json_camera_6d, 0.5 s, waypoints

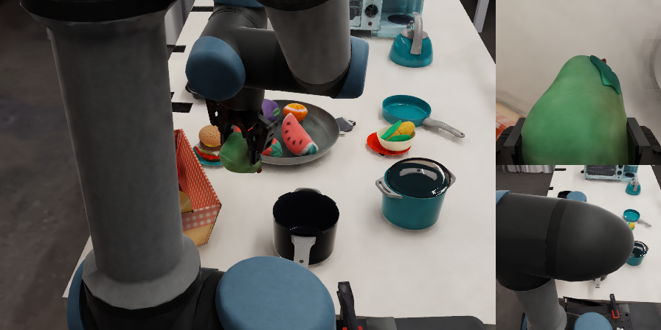R -13 -28 1023, -1 73 68, 76 46 -47, 48. Camera 737, 0 -82 -57
{"arm": {"position": [-0.013, -0.028, 1.023], "rotation": [0.655, -0.511, 0.557, 0.755, 0.456, -0.471], "gripper": 0.048}}

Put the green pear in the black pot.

{"arm": {"position": [0.102, 0.015, 0.986], "rotation": [0.640, -0.443, 0.628, 0.769, 0.369, -0.523], "gripper": 0.008}}
